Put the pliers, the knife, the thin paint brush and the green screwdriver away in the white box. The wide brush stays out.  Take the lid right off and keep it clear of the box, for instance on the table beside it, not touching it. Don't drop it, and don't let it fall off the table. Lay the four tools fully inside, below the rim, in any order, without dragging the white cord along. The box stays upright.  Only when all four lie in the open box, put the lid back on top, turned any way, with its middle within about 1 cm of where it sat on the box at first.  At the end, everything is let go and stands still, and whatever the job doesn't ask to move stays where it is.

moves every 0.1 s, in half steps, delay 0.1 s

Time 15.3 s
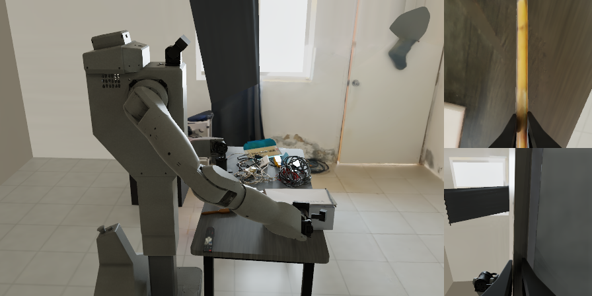C520 R581699620514506599500600494009e484641537 L498719698502598481401500487010e404685759 E500544

R498466468 L506450502500506496491e534486542
R490480460e490474474 L508448506500514496491
R480486446e484472470 L504436502498524496491
R482482440 L502432494496526496491
R484482428 L520440492498526492491e574466566
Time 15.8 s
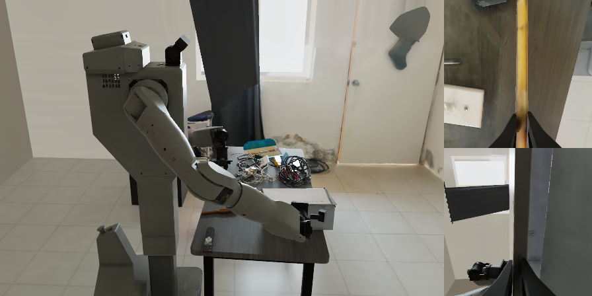C520 R576696610513506599499600494009e481636531 L499704698502598479400503501010e414681769 E500544

R480486428 L528450496500528492491e584464562
R482490436 L534456498500522492491
R480492436 L544470484498524492491
R474492432 L554480466496528494491e590486510
R478492438 L546490464496524498491e588478518
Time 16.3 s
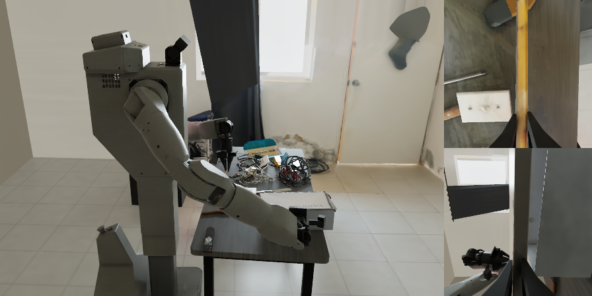C520 R572693596513505599501600495009e475632525 L505697694500597477403506523010e431676778 E500544

R478494434 L564486468496526494491e596476514
R476494432 L578490472498528490491e598480502
R478494438 L574492468498526492491e590482494
R482494444 L570492462496528494491e590484488
R484492452 L574490458496528492491
